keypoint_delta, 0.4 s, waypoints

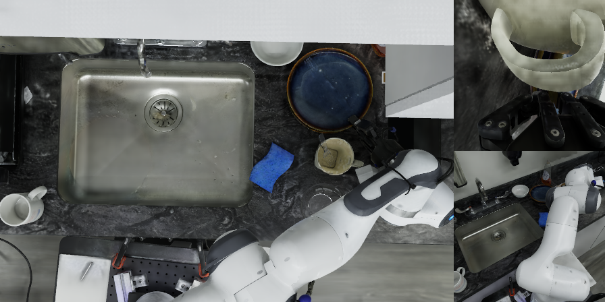R 334 1322 134, -45 60 66, -35 -80 48, 13. Camera 1509, 0 100 4, 100 0 0

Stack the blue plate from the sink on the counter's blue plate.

R502497497489487504498508491
